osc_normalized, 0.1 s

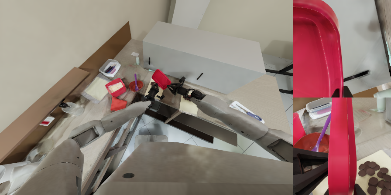R 538 -109 182, 60 76 -24, 72 -65 -24, 18. L 578 -18 136, 92 -39 -11, 3 34 -94, 4. Base. Camera 161 63 741, 43 1 -90, 1 -100 -1

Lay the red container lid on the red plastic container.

[0.001, -0.002, -0.004, 0.003, -0.001, 0.006, 1.00, 0.000, -0.002, 0.007, 0.000, 0.000, 0.000, 1.00, 0.000, 0.000, 0.000]
